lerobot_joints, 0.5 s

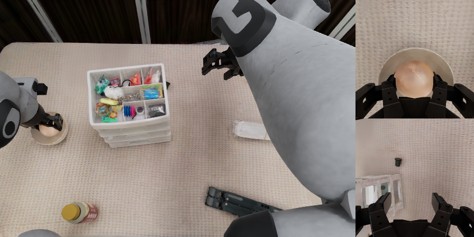R joints 75 17 -72 -128 53 126 -77, 539 -126 204, 7 42 -90, 4 -91 -42, 66. L joints 67 18 -41 -146 31 157 -49, 417 406 50, 1 0 -100, 4 -100 0, 51. Camera 147 -21 841, 36 1 -93, 2 -100 0
{"right_j1.pos": 74.9, "right_j2.pos": 16.6, "right_j3.pos": -71.5, "right_j4.pos": -127.6, "right_j5.pos": 52.9, "right_j6.pos": 125.9, "right_j7.pos": -77.1, "right_grip.pos": 77, "left_j1.pos": 67.1, "left_j2.pos": 18.0, "left_j3.pos": -40.6, "left_j4.pos": -146.3, "left_j5.pos": 30.9, "left_j6.pos": 157.4, "left_j7.pos": -48.8, "left_grip.pos": 60}

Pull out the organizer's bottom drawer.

{"right_j1.pos": 84.3, "right_j2.pos": -13.9, "right_j3.pos": -71.5, "right_j4.pos": -145.1, "right_j5.pos": 14.9, "right_j6.pos": 147.6, "right_j7.pos": -61.1, "right_grip.pos": 35, "left_j1.pos": 69.6, "left_j2.pos": 15.6, "left_j3.pos": -43.8, "left_j4.pos": -147.2, "left_j5.pos": 27.3, "left_j6.pos": 156.3, "left_j7.pos": -46.2, "left_grip.pos": 76}
